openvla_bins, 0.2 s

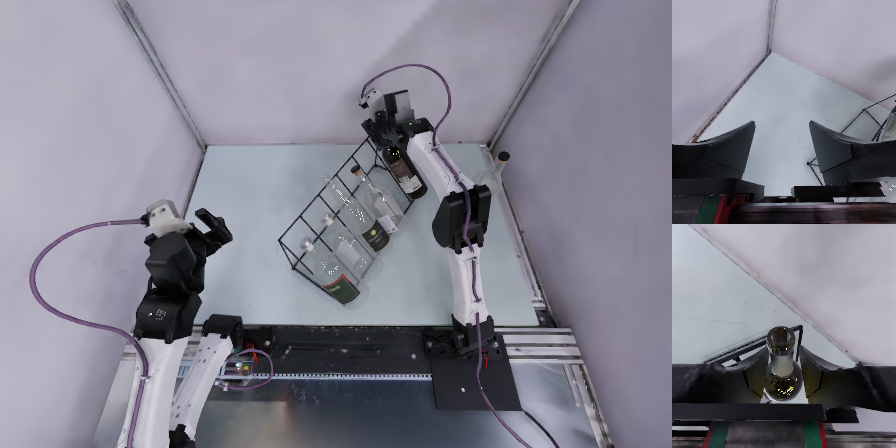R 147 -283 937, -24 -36 90, 79 -62 -4, 47. L -315 10 690, -29 -67 69, 90 -44 -5, 86. Camera 856, -2 -51 -86

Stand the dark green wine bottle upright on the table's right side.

129 128 128 128 129 128 121 128 128 128 128 128 128 255
